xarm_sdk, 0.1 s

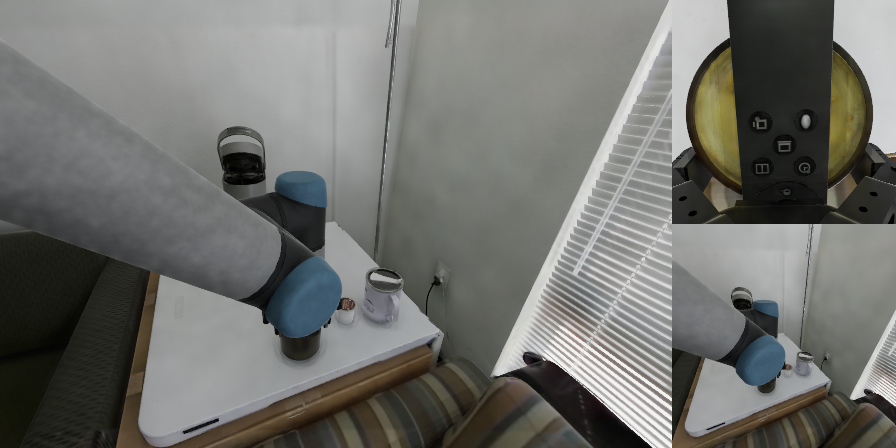R 648 -82 85, 0 0 -100, 77 -64 0, 80. Camera 337 -334 521, 76 46 -46, 54 -84 4
arm.set_servo_cartesian([648.4, -82.1, 85.5, -179.7, 0.0, 50.3])
arm.set_gripper_position(801)

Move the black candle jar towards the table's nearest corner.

arm.set_servo_cartesian([643.1, -78.2, 109.1, -180.0, 0.0, 50.2])
arm.set_gripper_position(401)
